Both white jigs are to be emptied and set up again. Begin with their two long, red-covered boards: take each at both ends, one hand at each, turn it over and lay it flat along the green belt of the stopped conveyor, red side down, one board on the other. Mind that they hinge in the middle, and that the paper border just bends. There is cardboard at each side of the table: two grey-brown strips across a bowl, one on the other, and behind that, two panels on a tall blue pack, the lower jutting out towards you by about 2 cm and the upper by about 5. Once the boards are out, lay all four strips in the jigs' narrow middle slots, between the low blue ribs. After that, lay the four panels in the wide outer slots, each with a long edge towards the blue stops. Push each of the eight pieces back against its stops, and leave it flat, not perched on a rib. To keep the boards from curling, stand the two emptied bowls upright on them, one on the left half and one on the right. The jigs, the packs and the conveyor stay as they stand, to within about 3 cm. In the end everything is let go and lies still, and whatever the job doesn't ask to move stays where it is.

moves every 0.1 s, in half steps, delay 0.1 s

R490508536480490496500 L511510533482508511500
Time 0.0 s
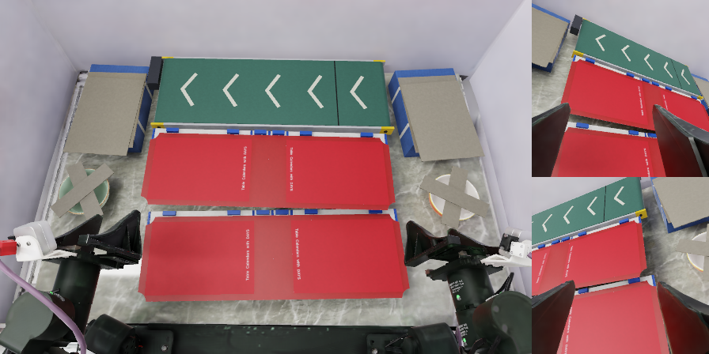C566 R572661296500514599594535496086 L435654301507502600588453495087

R481516571463478491500 L522520569465518525500
R474526594444466494500 L528532590445530529500
R464516596442452500500 L540540588437546530500
R462506586450442515483 L542544571437558517485
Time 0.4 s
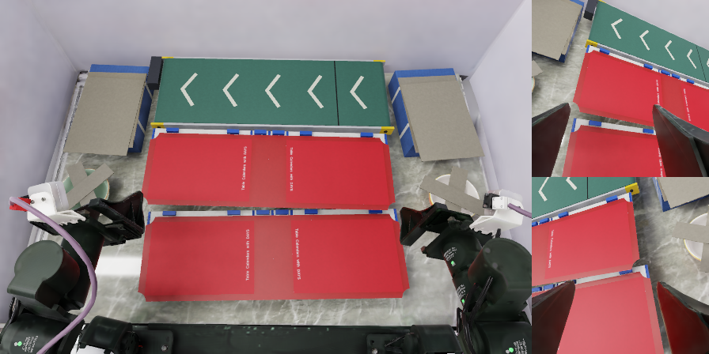C566 R572669307497539592595531490086 L434659313505525597592461505087

R466502579454440526483 L535542560439562506485
R479514579457444540476 L523550559440562490479
R484526579458446551488 L513556559439560479489
R496538578463452564481 L505562555442558463483
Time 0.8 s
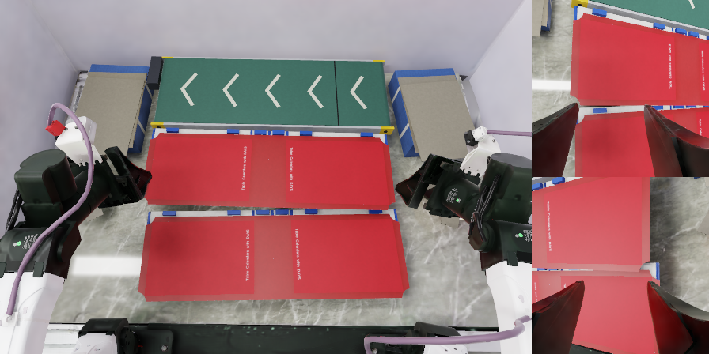C566 R572676322472565571591542497063 L436669328524558578593463498066

R505538579471458573489 L499562552447554448490
R515552577482466582485 L487564552457546434484
R524564574489474586492 L478564553465538424490
R515570553498484575494 L474576549476528418490
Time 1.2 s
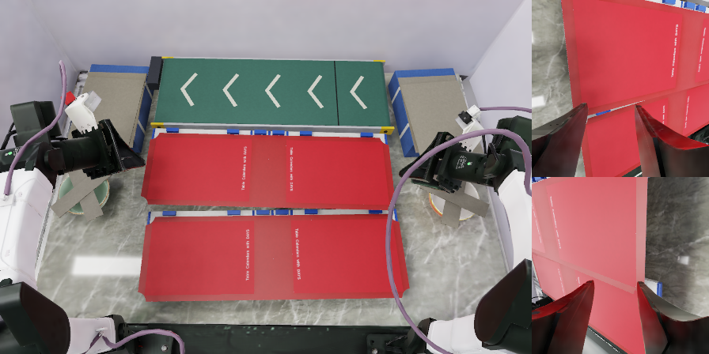C566 R577691336442564550572569495044 L430684341551570551581442498047

R504564541506490563500 L472580544484520415500
R489536525516492543500 L489574528495512427500
R483520520520494528500 L502562515503508442500
R484502510518494519500 L517530504512506462500
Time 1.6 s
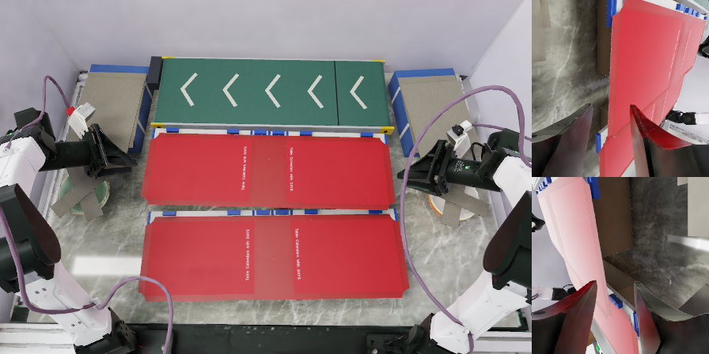C566 R580707341426550545552585491041 L422703348575554538556418507041

R488490505514496515500 L523510501515506476500
R489482504511496512500 L520496499514506483500
R489482501508496512500 L516490500512504486500
R489482498505496512500 L515488498508504488500
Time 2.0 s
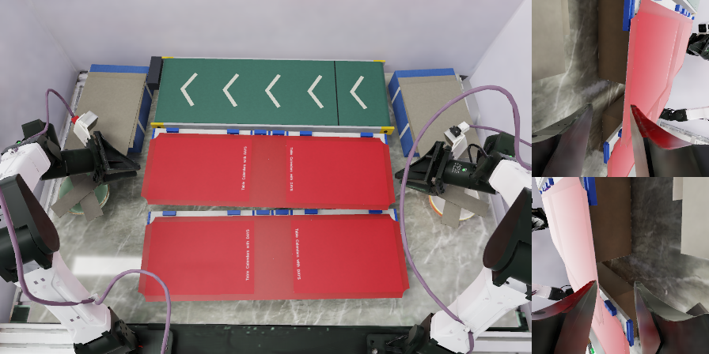C566 R579708342425546547550586495041 L423708349579547540549413505041

R488484495505496512500 L515490495505504488500
R490486496504498511500 L515490492504504490500
R493490496503498508500 L515490492502504489500
R495494496 L514492493504504490500
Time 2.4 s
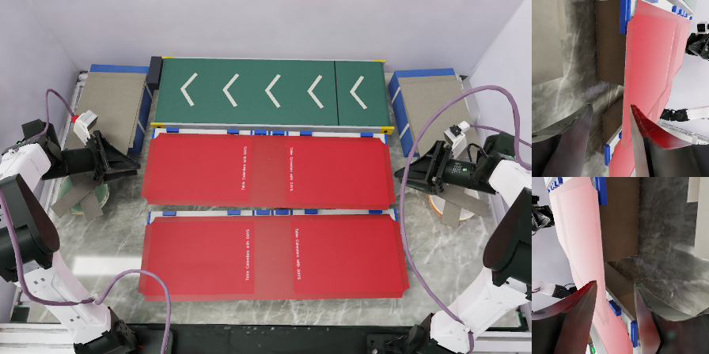C566 R578707342422542547547588497041 L423707349580545540548412503041

R498496499 L510492495502504494500
L508496497
L505498497
hold
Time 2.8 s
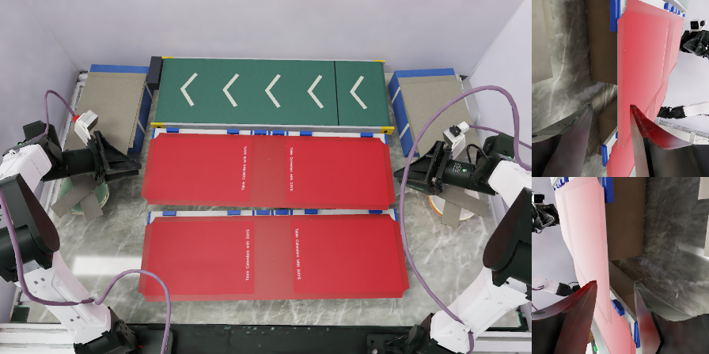C566 R577706342421540547544590498041 L424706349582541540545411500041

hold
hold
hold
R480500511 L522500506497498497500
R458498521499500502500 L543500514
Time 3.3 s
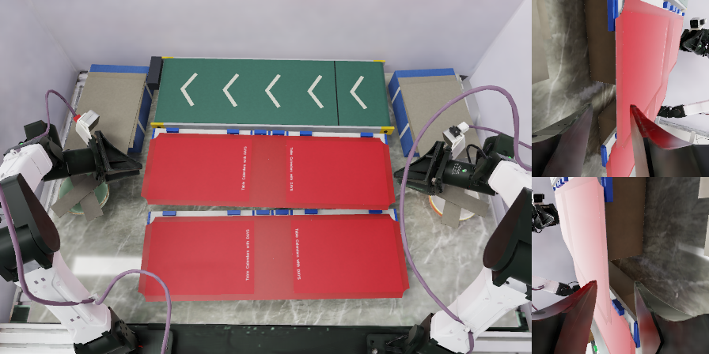C566 R577707342421540547545589499041 L425706349582541540545411500041

R438498531500502503500 L563500523500498494500
R426492542500500503500 L568492535504496495500
R432488544503502503500 L555482543510494498500
R448484548504506501500 L543476548511492499500
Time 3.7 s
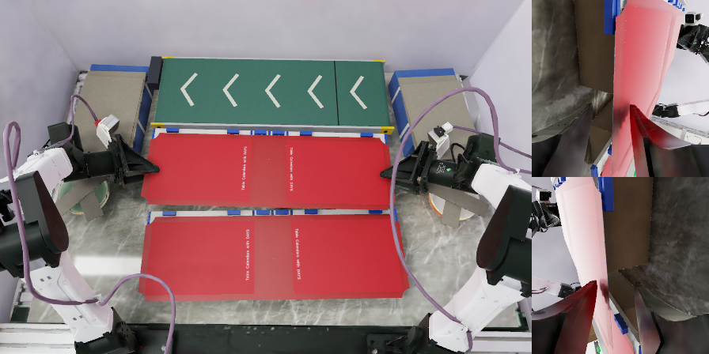C566 R569709344419538545542591498041 L435710348584540535541409504040

R472480539504508501500 L524468539510492498500
R485478529503508503500 L511466530508492497500
R492462522503508508500 L501454520508490491500
R491450516504508514500 L500438516509490484500
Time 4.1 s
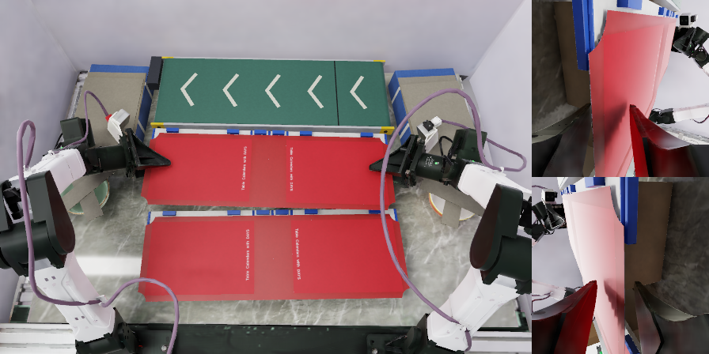C566 R564708348419536546539592498041 L440710352585538537539408505040

R486436509503506521492 L502424513510492479493
R485422508506504524492 L501410514513492476493
R488420511509504523484 L498412517514492478484
R489426509509502521489 L498418514514494481489
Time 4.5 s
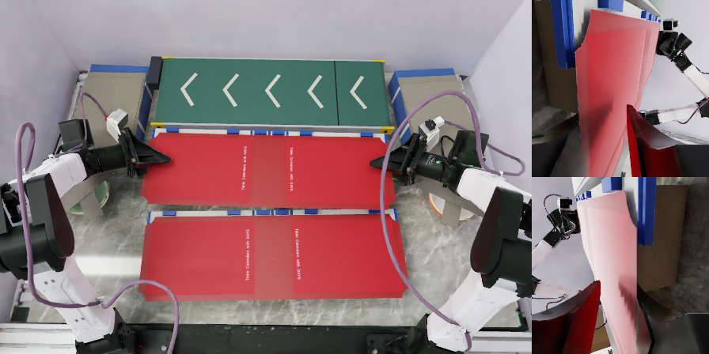C566 R563704348418529549532595496032 L442705352587530539530405507032

R491442508508502515483 L495432514513496488482
R493454508506500508489 L492444512514496493490
R496462507506500505493 L491454511513496498493
R498466506506500502500 L492458509514496499500
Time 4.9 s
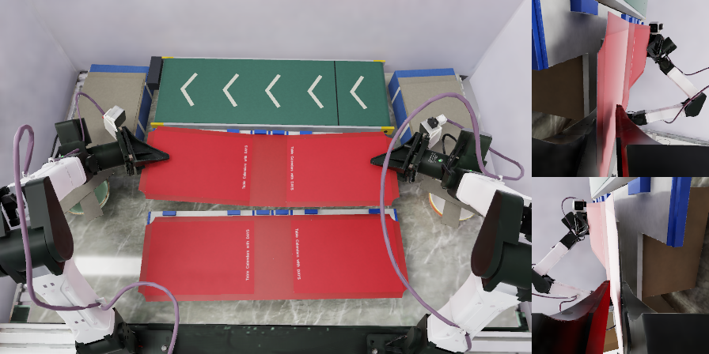C566 R562700349417523550525597496013 L442701353588524540523403508013

R498468506507500501500 L493460508513498501500
R498470506507500501500 L491462508514498502500
R498472506506500500487 L493466508513498503487
R496482505506500500487 L495476506510498501487
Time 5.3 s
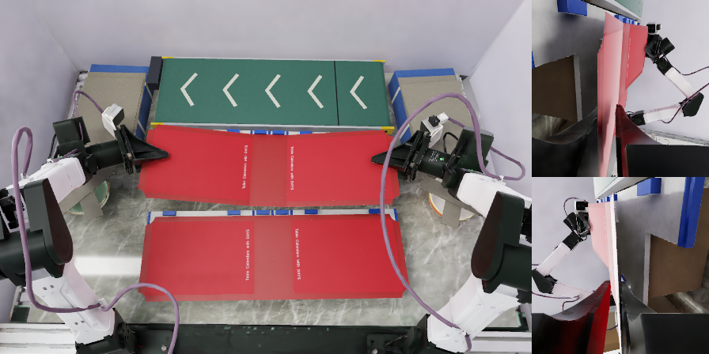C566 R562697349416522550524597497010 L442698353588522541522403505010

R497492503503500500493 L496488507504498501493
R500500506 L496502505
R502504504 L496506505
R502506504 L497506503
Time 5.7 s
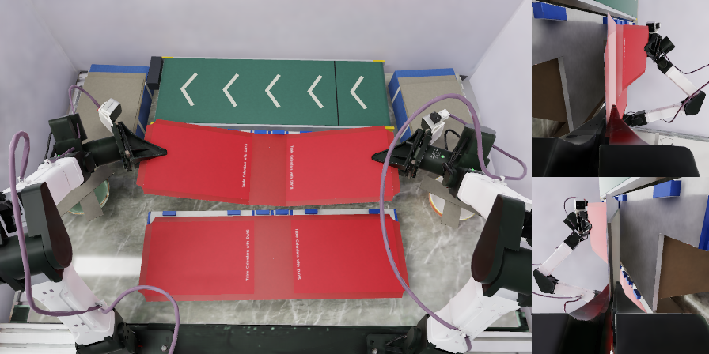C566 R562695349416520550523597499002 L442695354589521542522402501002

R500502503 L497504503499498502499
R500500503503500497499 L497500503
R500480503509498492499 L500480503509500505499
R497458503519496487499 L500460503518502510499
R495430503531494482499 L505430504531504516499
R490406505542492476499 L507404504543508521499
R488384511556488469499 L511384509557512526499
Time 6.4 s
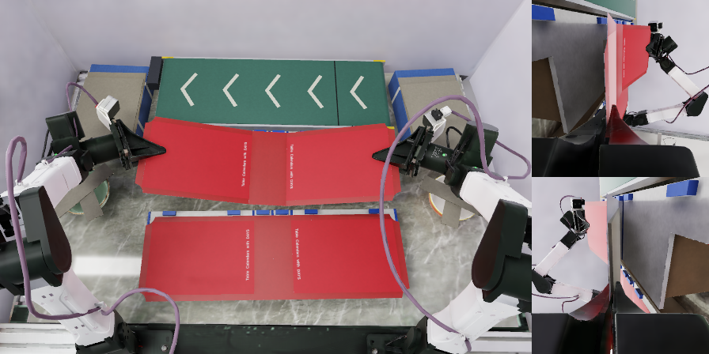C566 R561690349416521550526596504002 L442690354588520543524403496002

R490376515564486466499 L514378512564514530499
R493378523570486463499 L517384514567514532499
R493386526571488461499 L520392517567514532499
R495402533571488461499 L519406524569514533499
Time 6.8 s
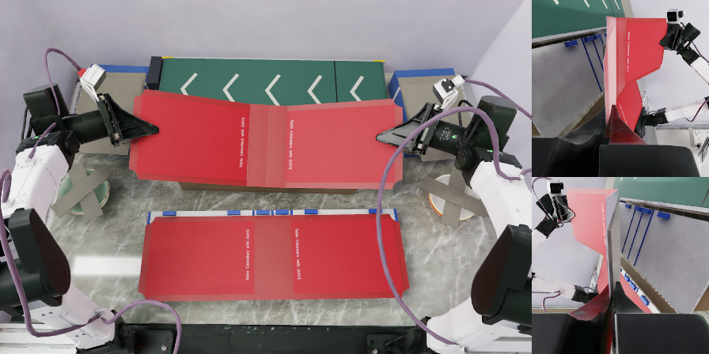C566 R559672351415518550537587532002 L443671356588518544535412467002

R494412537572488460499 L518418531569514533499
R496422547572488460499 L517432541570512535499
R497430553574490458499 L516440546570512535499
R500450561574490458499 L512458556569512536499
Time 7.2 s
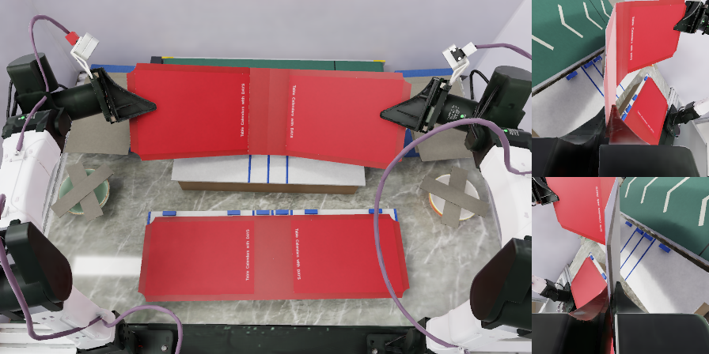C566 R557657355415515550546567559002 L446656360589516544542433439002

R502472571571490458499 L510476565569510536499
R505504579568492456499 L509508574567508539499
R507520586568494453499 L508534579562506541499
R510532586569498451499 L507546583565504544499
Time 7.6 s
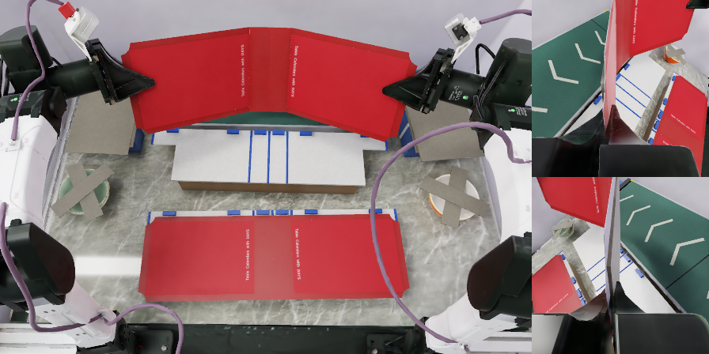C566 R556650363414514549550537578002 L447647367589514544546463419002

R510532589572500448499 L506546585567500545499
R513536588574502448499 L502550586570498548499
R516534591577502445499 L499550589574498549499
R522544591581502443499 L494558593576498550499
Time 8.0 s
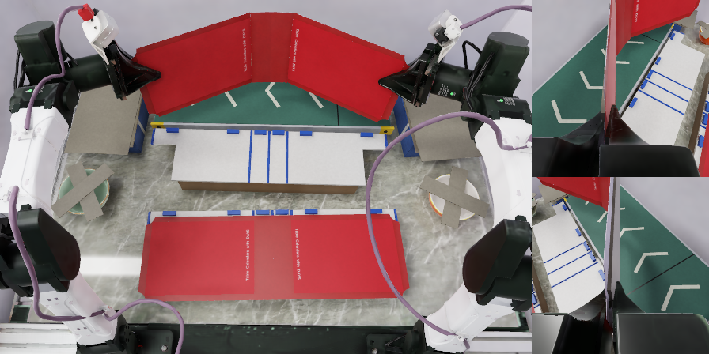C566 R557655371415517550552508585002 L448652375588517545547492412002

R526552592582502442499 L491566590577498551499
R530562587582502442499 L483578586579498553499
R531578583580502442499 L480592581577496554499
R534596574575504441499 L478604574575496554499
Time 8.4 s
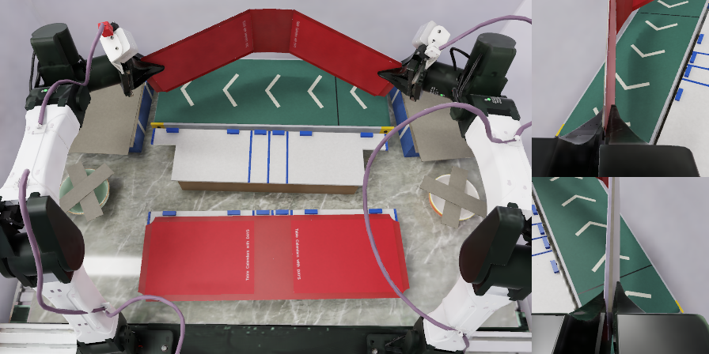C566 R559660379417517553546470583002 L447659383586518548543528414002

R537602570571506440499 L478606571573496556499
R540598564571506440499 L476600564573498556499
R539588558572506438499 L476592558575498557499
R536572550563506446499 L479578548564496551499
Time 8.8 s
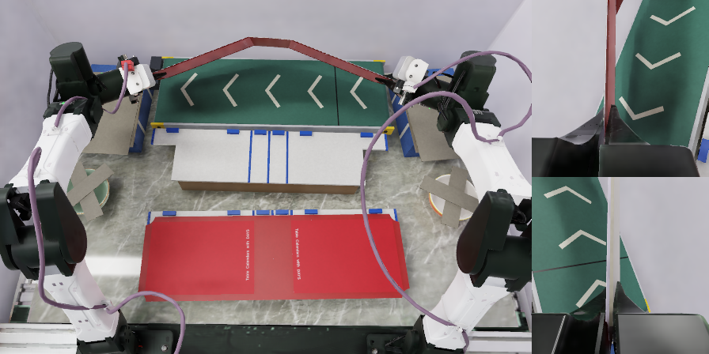C566 R561673385418519555534439571002 L445671389583519552532559426002

R533560542553508454499 L483566541554496544499
R528540535537510466499 L487546534538494533499
R525526529525510477499 L491534529526494522499
R523522525514512483499 L492532525515492516499
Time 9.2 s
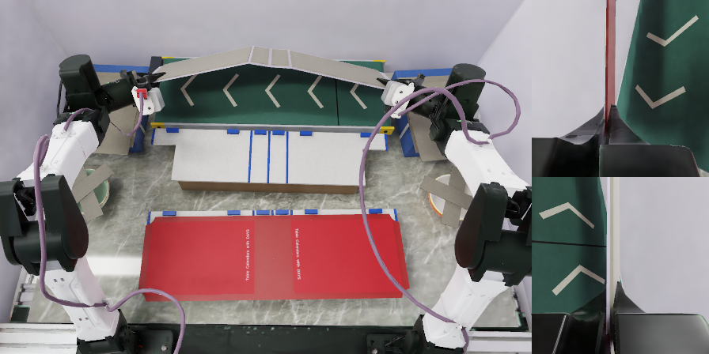C566 R563679388420520557521420556002 L443677392582519554520579442002

R520526523508512488499 L493536520508492512499
R520530520504512490499 L494542519502490510499
R520532520502512491499 L494542519499490510499
R518530519498512493499 L493542518498490509499
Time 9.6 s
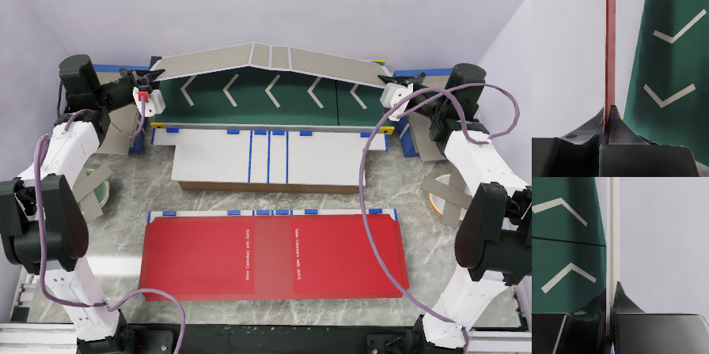C566 R563678389421519558518416552002 L443676393581518555518583446002

R517524514498512496499 L491532513498492506499
R513510509500510497499 L491518508499492504499
R510498504501506498499 L490504505500494503499
R507492504 L495496503
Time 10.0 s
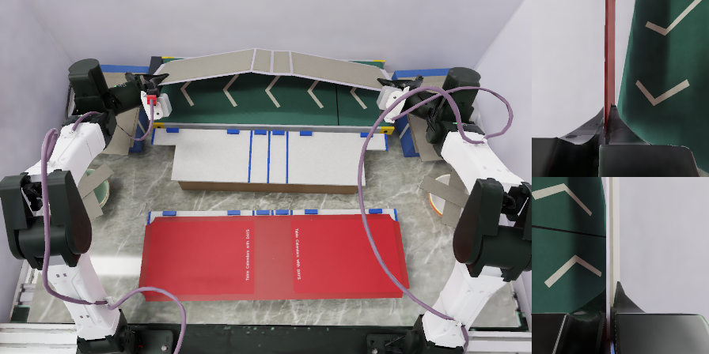C566 R564683390423522561517416552002 L444682394579521557516582446002

R503490503 L493492502
R503490500 L494494500
R503490500 L494494500
R503492500 L496492499
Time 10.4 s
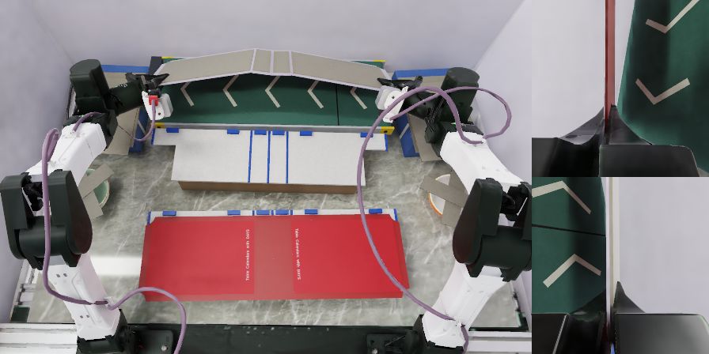C566 R564683391424522561517416551002 L444682395579522558516583446002

R503492500 L496492499
R503492500 L496494499
R503492500 L497494500
R503492500 L497494500
R503492500 L497494500
R503492500 L497494500
R503492500 L497494500
R503492500 L497494500
R509506502514498491499 L490508502513502509499
R514522502526498480499 L485524502525504519499
R516536503533496471499 L483538504535504527499
R518556500535496466499 L483554501538504530499
R517564502533498465499 L487558502535504530499
R517570504532498467499 L490558505533504529499
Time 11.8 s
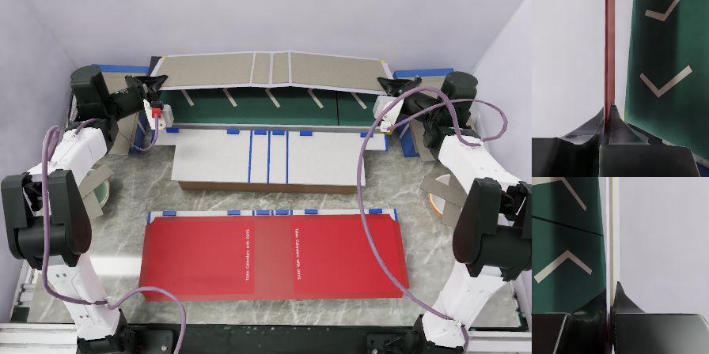C566 R565683391424520562507408539002 L443684394578521559506591459002

R516564503524500473499 L491554508526502522499
R516556503517502478499 L491548508518500519499
R516544503512504484514 L492538506511498512514
R517536502506506487505 L492530506506496508505
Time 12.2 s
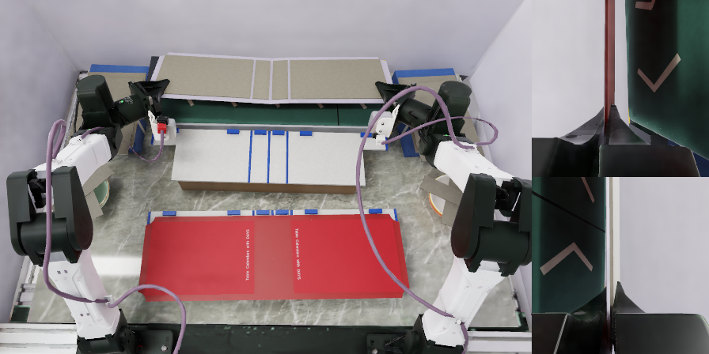C566 R565688391424520562497404527002 L443688394578521559496596471003

R516538500502506491500 L490530505502496504500
R497546492493500496500 L511528496
R479548487490494499500 L529526491498512499500
R475552486489492501500 L529526488497512497500
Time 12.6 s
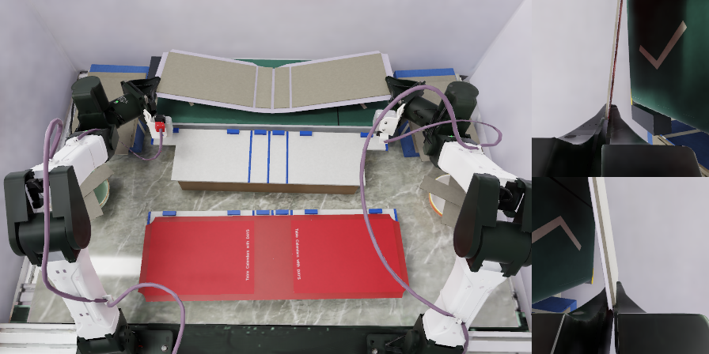C566 R571686393430519568494402521003 L437689397572522566495596474003

R475548486489492501500 L525520490497512497500
R479540487489494501514 L525512490496510499513
R479524490492494501514 L523504491496510499513
R480512493487500497512 L521504491490502505512
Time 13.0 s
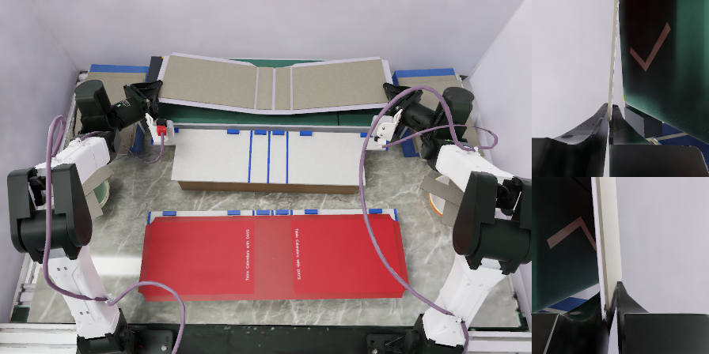C566 R570692392430522568493403524011 L438692396573523565494596473011

R483510496482506490500 L514506493484496510500
R488510495478512486508 L505506497478488516509
R496498499478516483507 L494498500479482521507
R503480503480518480516 L485482505482476524516
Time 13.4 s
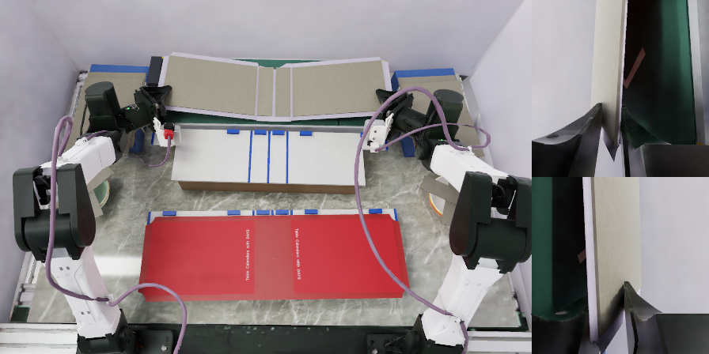C566 R567699390431532565490407535022 L443698394574531560490593464022

R505462507484520478512 L482472506483476525512
R508458507489518482520 L481460507490478521520
R509464502492514488512 L479466503493482515512
R510466501495510493515 L477468502496486510515
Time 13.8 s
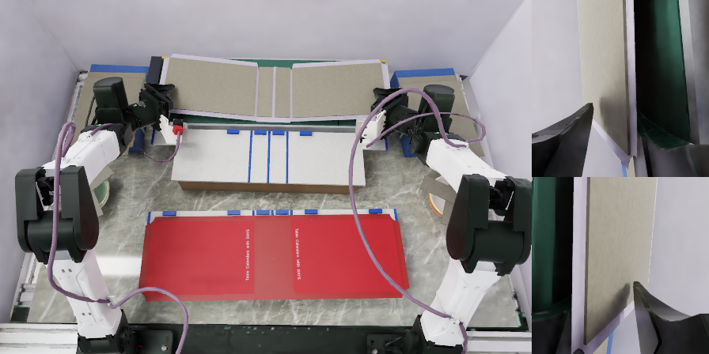C566 R566700391438543566484411543042 L443699395567542561485589457043

R511472499495508496508 L476474500496488507508
R511474499496506499506 L476476500496488507506
R513478498494506500500 L476480497495488506500
R511478496496506499500 L477480499496488505500
